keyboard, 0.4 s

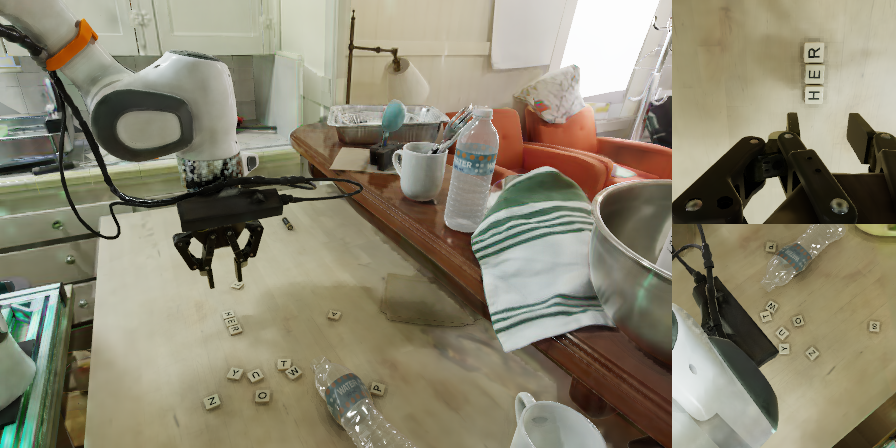R -174 393 555, 1 100 0, -90 1 -43, 42. Camera 474, 1 46 89, 100 -3 0

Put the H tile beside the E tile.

> r8 w1 x1
